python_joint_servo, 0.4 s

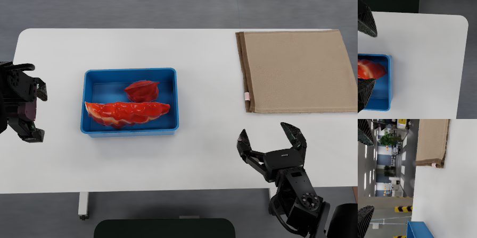R joints -44 -85 95 -135 121 17 49, 421 -243 189, 92 14 -37, -16 99 -5, 95. L joints 27 133 28 -131 -119 -50 32, 402 278 251, 17 3 -98, 98 4 17, 72. Camera 139 -8 884, 38 -3 -92, 0 -100 3
right.servo_j([-0.769, -1.476, 1.651, -2.358, 2.111, 0.301, 0.863])
right.gripper.move(0.095)
left.servo_j([0.467, 2.317, 0.493, -2.289, -2.083, -0.864, 0.555])
left.gripper.move(0.072)

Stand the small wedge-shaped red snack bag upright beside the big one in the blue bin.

finish()
